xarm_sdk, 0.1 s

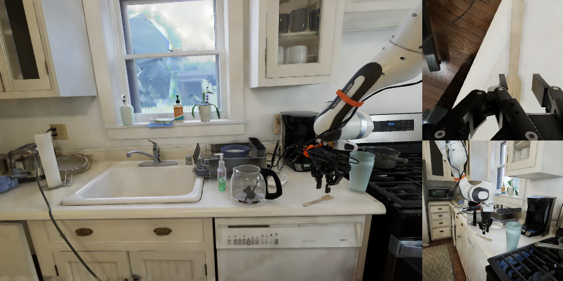R 501 -81 55, 2 4 -100, 100 -10 1, 36. Camera 49 677 453, 85 -47 -23, -49 -87 -4
arm.set_servo_cartesian([500.6, -81.2, 54.6, 179.3, -2.5, 84.5])
arm.set_gripper_position(350)

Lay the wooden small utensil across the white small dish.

arm.set_servo_cartesian([503.1, -73.5, 39.7, 179.8, -2.3, 84.5])
arm.set_gripper_position(351)
